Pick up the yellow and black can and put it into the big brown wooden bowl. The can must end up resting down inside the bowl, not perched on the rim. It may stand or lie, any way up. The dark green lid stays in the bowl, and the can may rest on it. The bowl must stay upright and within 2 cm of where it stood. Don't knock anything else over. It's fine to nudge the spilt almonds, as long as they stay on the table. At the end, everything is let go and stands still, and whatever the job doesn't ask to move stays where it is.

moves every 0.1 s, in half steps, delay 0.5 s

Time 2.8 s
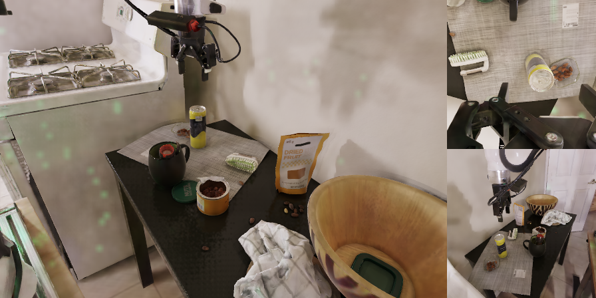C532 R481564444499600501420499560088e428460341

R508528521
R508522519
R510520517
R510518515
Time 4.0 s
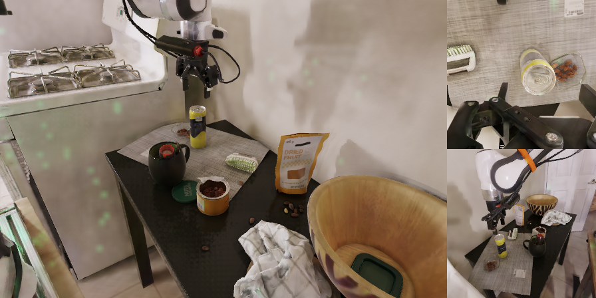C532 R482579451498600500420498561088e434467351

hold
hold
hold
hold
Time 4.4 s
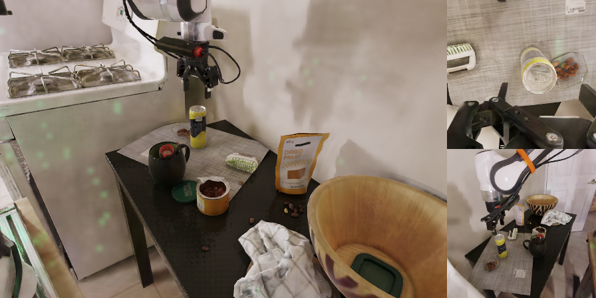C532 R482579452499600500421499561088e434468351

R500518500
R502536502
R502562502
R502574502
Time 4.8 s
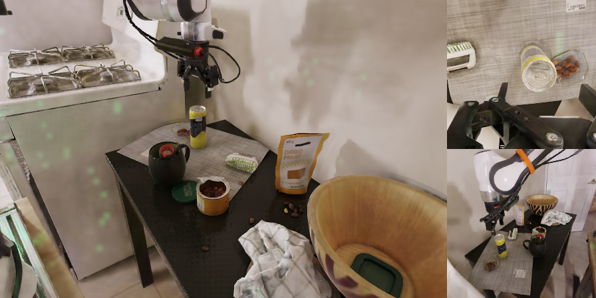C532 R483579453500600500421500561088e435469352

R500576502
R500554500
R498542498
R500532496
R500528496
R501528494
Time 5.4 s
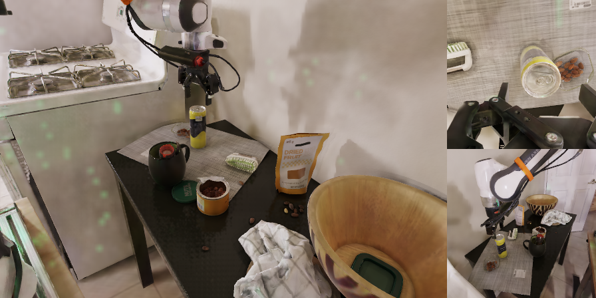C532 R483588454500600500421500561088e436471355

R499526494
R499524494
R499522494
R499520494
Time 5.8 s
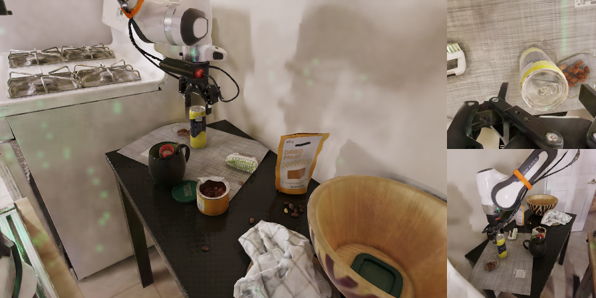C532 R483595454500600500421500561088e438474357

R499518494
R499512492
R499506492
R499502492
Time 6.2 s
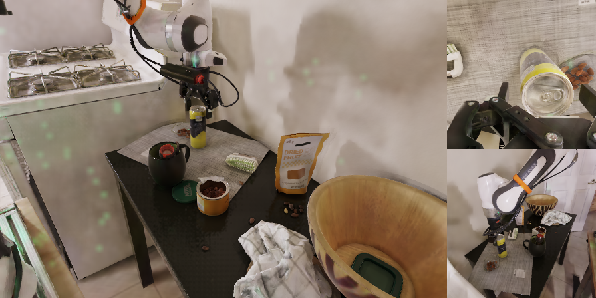C532 R483598454500600500421500561088e439476359

R499500492
R499500492500500500460
R497500492500500500460
R497500494500500500460
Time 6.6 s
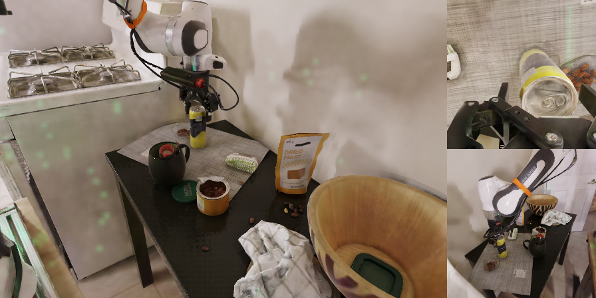C532 R483601454499600500421500561088e439476359

R497498494500500500460
R496496496500500500460
R498494496500500500460
R498494496500500500460
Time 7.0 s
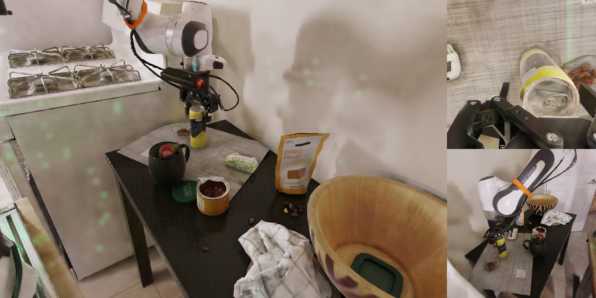C532 R483601454500600500421500561076e439477359

R498494496500500500460
R498494496
R498494498
R498494498
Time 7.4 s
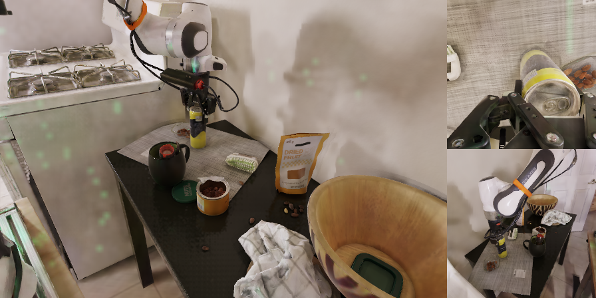C532 R483601454500600500421500561058e439476359

R500494500
R500494502
R502494504
R502496504
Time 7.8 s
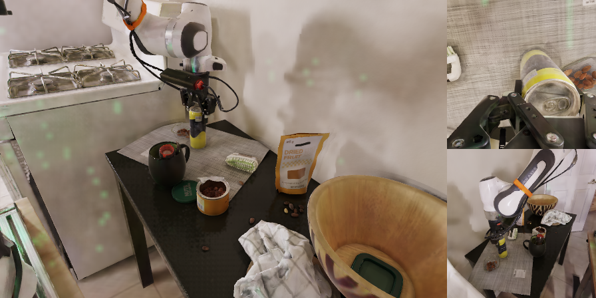C532 R483601453500600500421500561058e439476359

R502496504
hold
hold
hold
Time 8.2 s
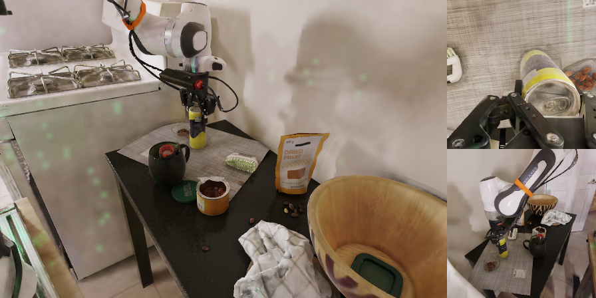C532 R483601453500600500421500561058e439476359

hold
R500478502
R500454502
R500410502
R498374500
R498348496
R497338492
R505342478
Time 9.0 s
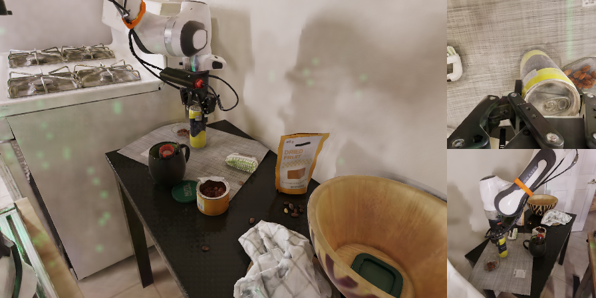C532 R483599453500600501421500561058e438474358

R514352467499498506490
R532368447499496506490
R550382431499496506490
R560412422501494506490
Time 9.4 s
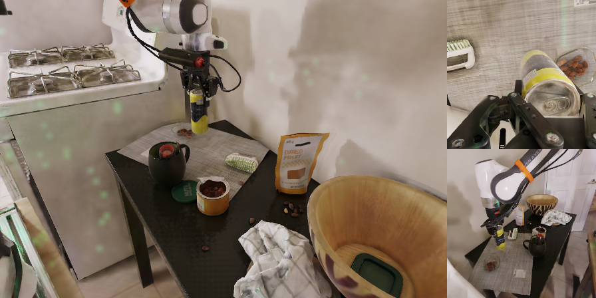C532 R485580453502600500421502562058e434469353

R560438422501494508490
R555456426501494508490
R532480447501494508490
R533490445501494506490
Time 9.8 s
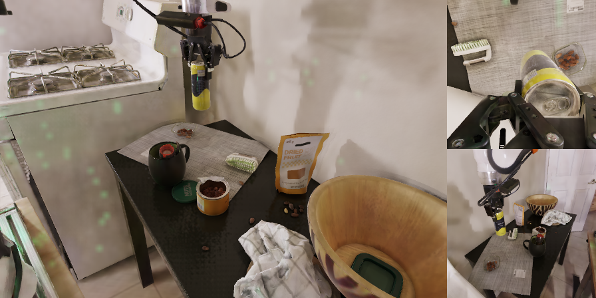C532 R488558447503600499422503563058e430462345

R533494441501492506490
R543494429501492506490
R533494441501494506490
R538496438503494506490
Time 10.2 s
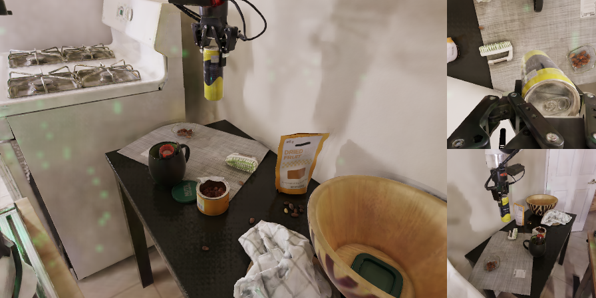C532 R498548436503600499423503564058e429459339

R538500436503494506490
R545502429503494506490
R535502444504494504490
R537502442504494504490
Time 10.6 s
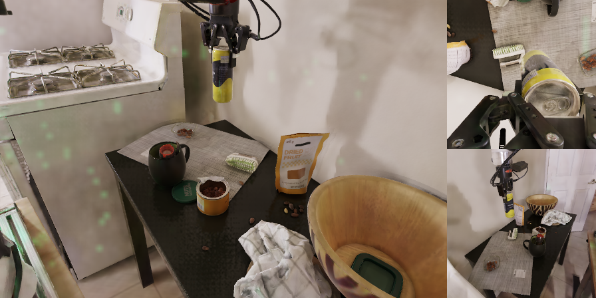C532 R505547428502600499423503563058e429458335

R539502442504492504490
R546502435504492504490
R538502448505494505490
R541504444505494505490
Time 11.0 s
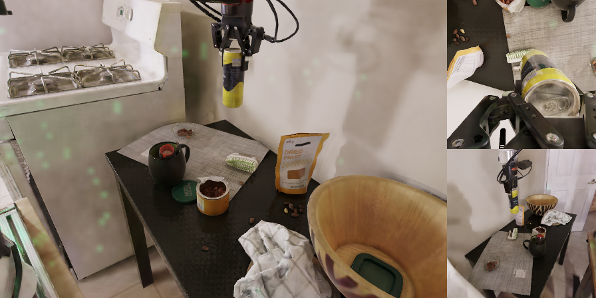C532 R512546418502600498423502563058e430457332

R543504443506494503490
R550502435504494502490
R538502450506494503490
R542502449506494503490
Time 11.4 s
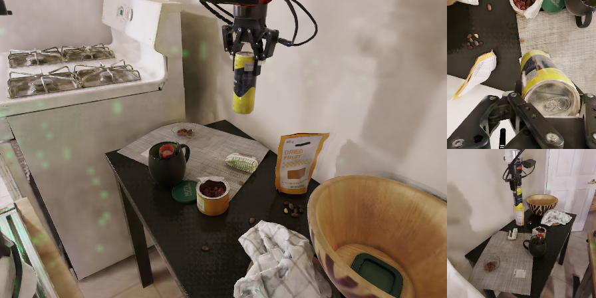C532 R519546409501600498423503563058e430456330

R545502447506492503490
R552502438506492503490
R542502453506494503490
R546504451506494503490
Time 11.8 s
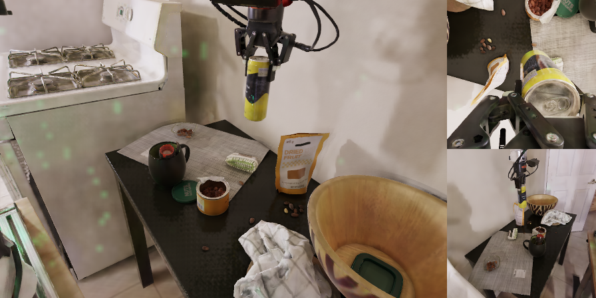C532 R526546399501600497423502564058e431456328

R550504450506494503490
R557504442506492503490
R550504456506494503490
R556504454504494500490
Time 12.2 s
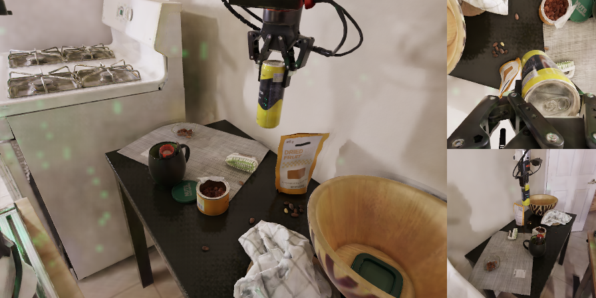C532 R532546390501600498423502563058e432456326

R562504453504494500490
R571504448504492500490
R563506461504492502490
R565508457504494502490
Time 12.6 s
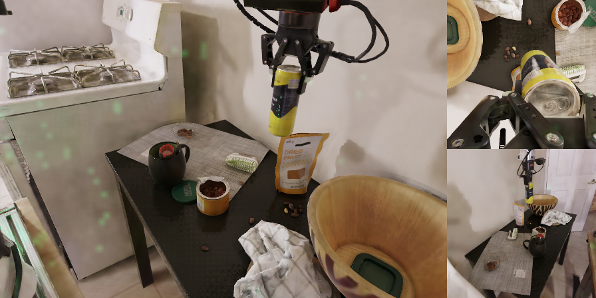C532 R538546380500600498423502563058e433456325

R568508456504494502490
R575508446504494502490
R563506459504494502490
R564506455504492504490
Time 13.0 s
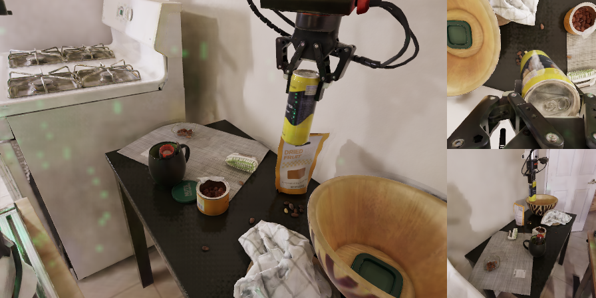C532 R544546371501600498423502563058e435457323

R566506451504492504490
R573506444504492504490
R561508457504494504490
R566512453504494504490
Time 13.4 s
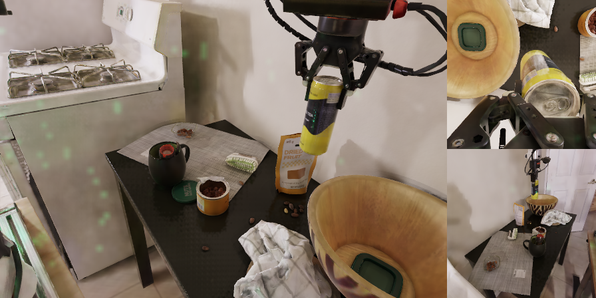C532 R552546362502600498423503564058e439458323

R568514452504494504490
R575516444505492505490
R563516457506492503490
R564528455504494502490
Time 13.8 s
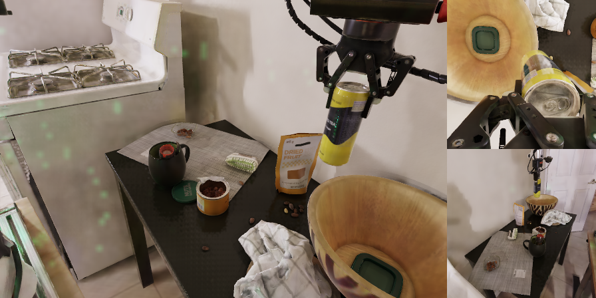C532 R559546353502600498423502563058e443460323

R564538455504494502490
R571548448504494502490
R561542461504492502490
R559556465504492502490
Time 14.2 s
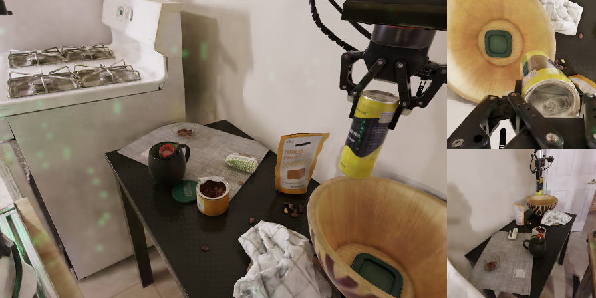C532 R566546345501600498423502563058e447462322

R556570472504492500490
R555580474506494501490
R551570480506494499490
R544568485504494498490
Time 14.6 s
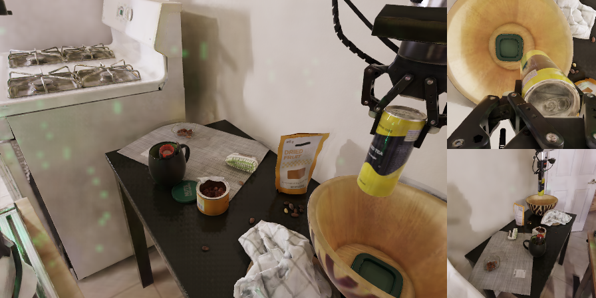C532 R571551337500600498423502564058e453465322

R539562493504494498490
R532556500504494498490
R530552502506494499490
R528546499506494497490
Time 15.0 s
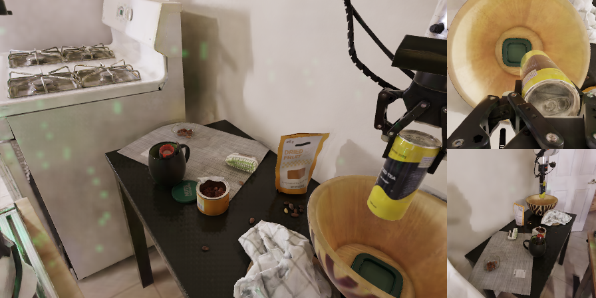C532 R575559332499600498423500563058e457469322

R526542499506494497490
R524538499506494497490
R520536498506494499490
R518536500506494499490
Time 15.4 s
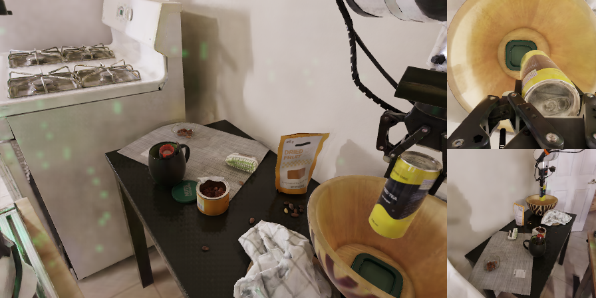C532 R577566331498600497423501563058e461472322

R518538500506494499490
R518532500506494499490
R518528500506494499490
R516522502506494499490
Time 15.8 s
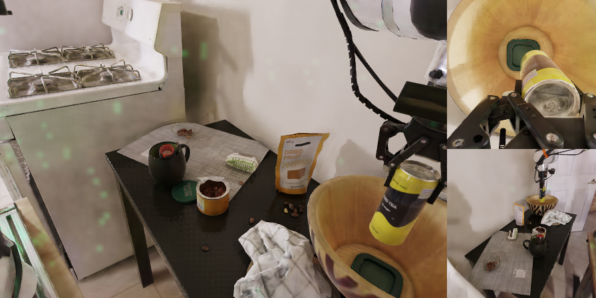C532 R578569330499600497422501563058e462473322

R516518502506494497490
R518518502506494497490
R516518502506494497490
R512516501504496498490
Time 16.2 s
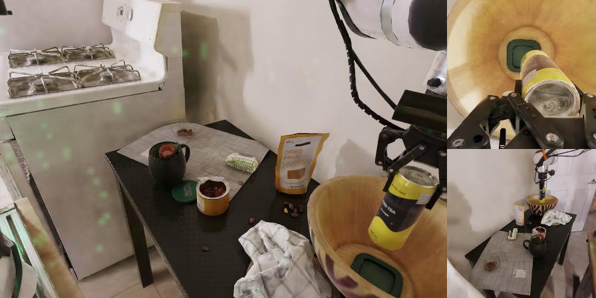C532 R578572330499600497422501563058e463474322

R508512501
R505506505
R505500507
R504496504
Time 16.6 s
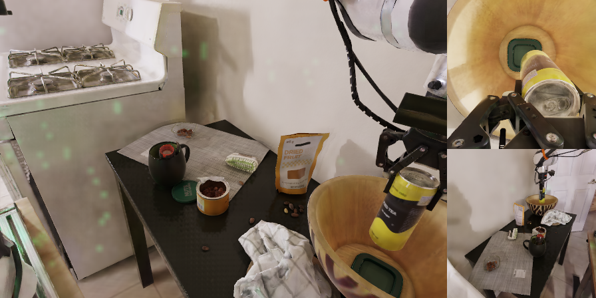C532 R580572330500600498422501562058e463474322

R504496502
R502496500
hold
hold
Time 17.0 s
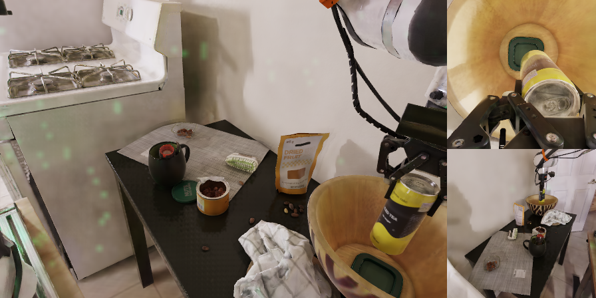C532 R580575330500600500421500561058e464475322

hold
hold
R500516496
R503530492
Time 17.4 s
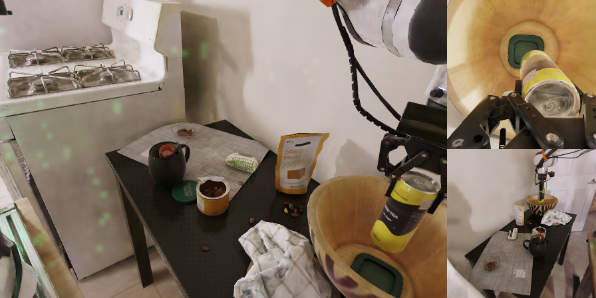C532 R581574331500600500421500561058e464475322

R508552487
R514570484
R514558488
R513558491
R513550495
R510546497
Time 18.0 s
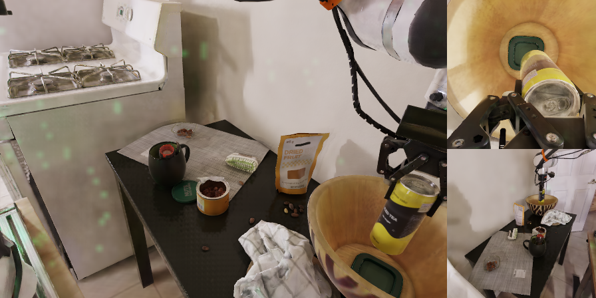C532 R581577330499600499421500561058e466477322

R510532499
R508528499
R506524501
R506522503
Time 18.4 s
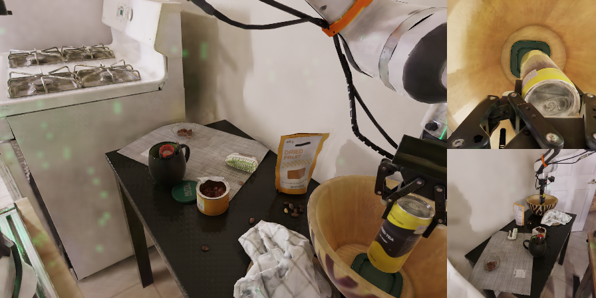C532 R582586327499600499422500562058e469480322

R504522502
R504522500
R504520500
R504520500
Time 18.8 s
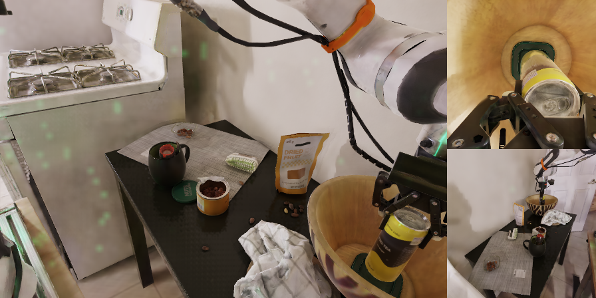C532 R582592327499600499422500562058e471482322

R502516500
R502510500
R502506502
hold
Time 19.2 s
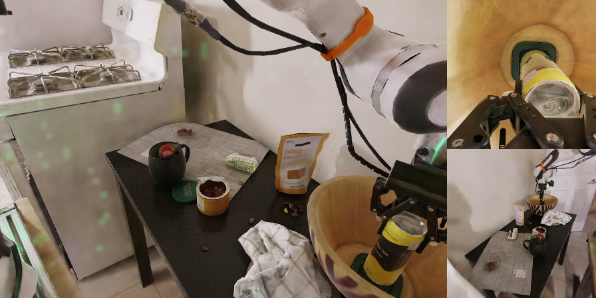C532 R583595327499600499422500562058e472484322

hold
hold
R502500500502498498530
R500500500502498498530
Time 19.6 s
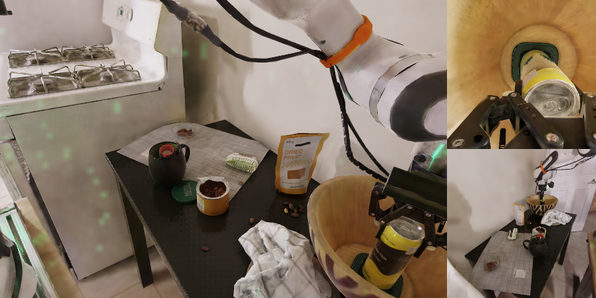C532 R583597327499600499422500562058e472485322

R500500500502498500530
R496502500500498500523
R494504501500500502515
R492504501500500502506
R492504499
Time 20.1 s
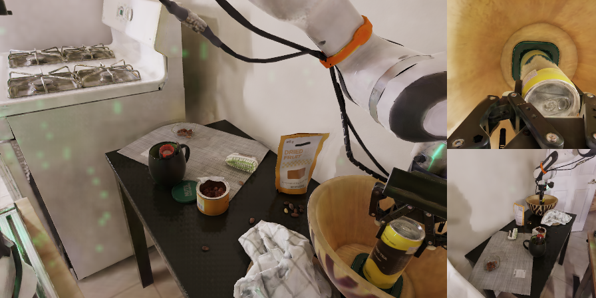C532 R583597327500600500421500561065e472485322

R492504499
R492504497
R494504497
R494502499
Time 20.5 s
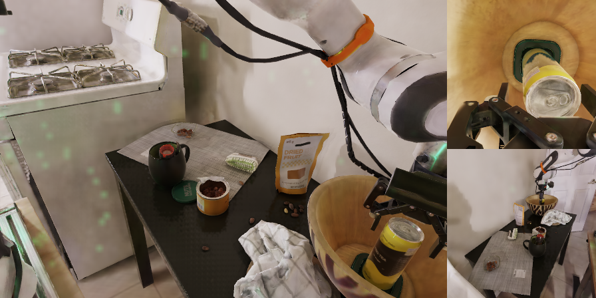C532 R584597327500600500421500561088e472485322

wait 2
R498472500
R498448500
R498406500
R498372500
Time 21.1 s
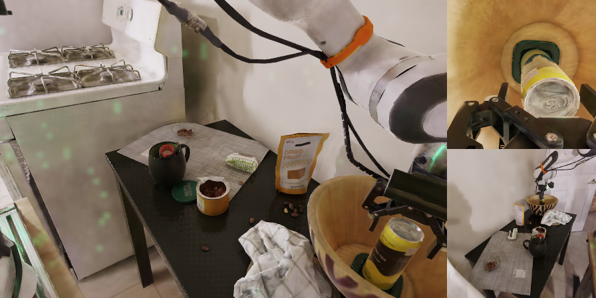C532 R583597327500600500421500561088e472484322

R498350496
R499342492
R497386488
R500434486494502501500
R500478484492502501500
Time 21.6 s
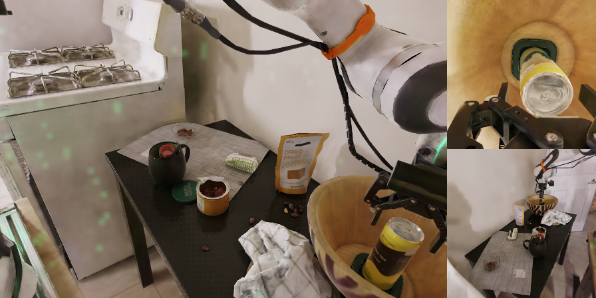C532 R583589328500600501421499561088e470482321

R502500484492502501500
R502504484490502501500
R502504484490502501500
R504502486492502501500
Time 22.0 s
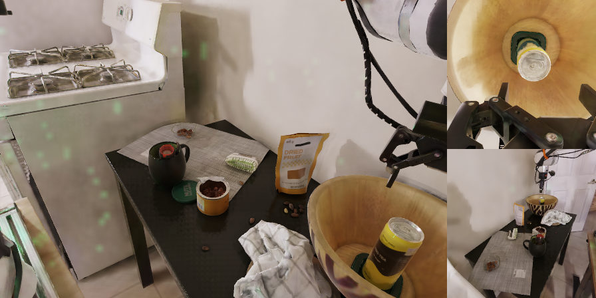C532 R583569329500600504420498560088e466476320

R503502492494502501500
R504500498
R506498503
R505496505
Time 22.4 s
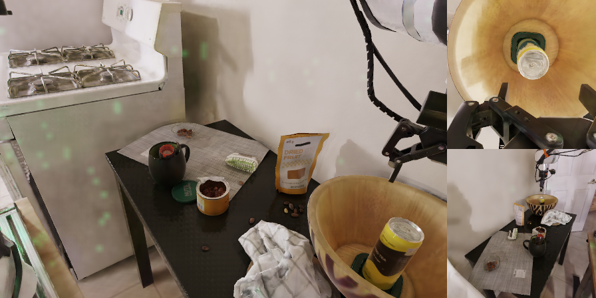C532 R583569328500600502420499560088e465475320

R506498503
hold
hold
hold
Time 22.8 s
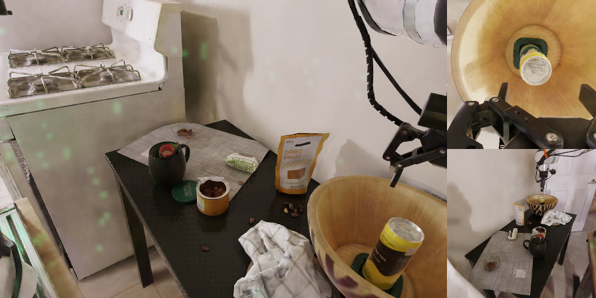C532 R582570327499600500421500561088e465476320

hold
hold
hold
hold
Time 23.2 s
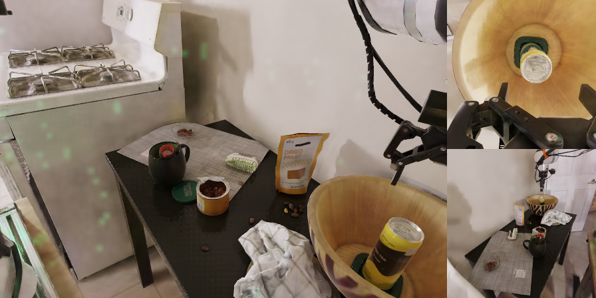C532 R583569327500600499421500561088e466476321

hold
hold
hold
hold
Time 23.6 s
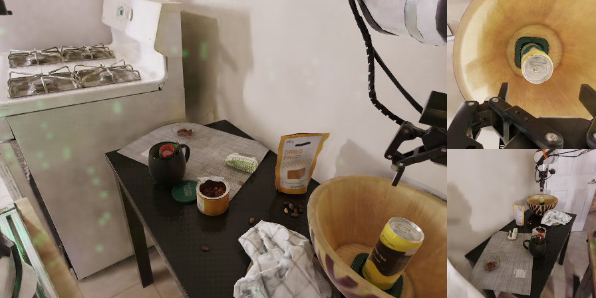C532 R583570327500600499421500561088e466476321

hold
hold
hold
hold
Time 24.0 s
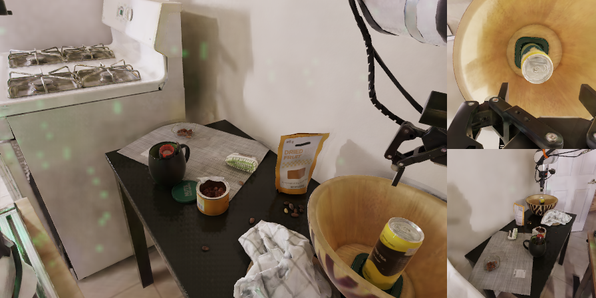C532 R583570327500600499421500561088e466476321

hold
hold
hold
hold
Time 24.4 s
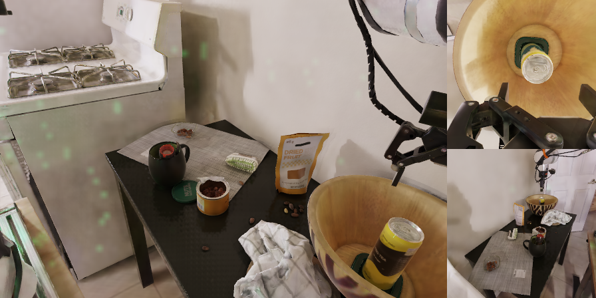C532 R583570327500600499421500561088e466476321

done
